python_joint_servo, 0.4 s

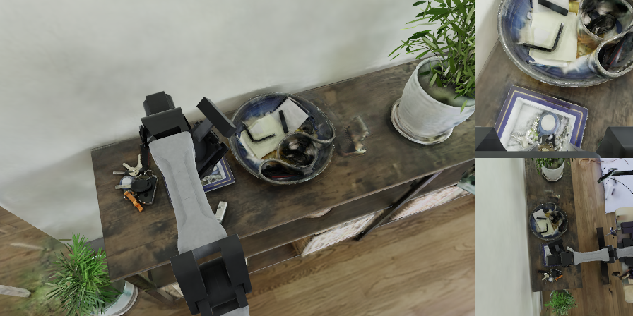R joints 2 147 147 -77 31 69, 527 -37 73, 21 -51 -83, -94 -33 -3, 38. Camera 152 3 757, 47 -16 -87, -32 -95 0
arm.servo_j([0.029, 2.563, 2.565, -1.342, 0.542, 1.205])
arm.gripper.move(0.038)

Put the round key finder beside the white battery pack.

arm.servo_j([-0.004, 2.634, 2.563, -1.245, 0.549, 1.158])
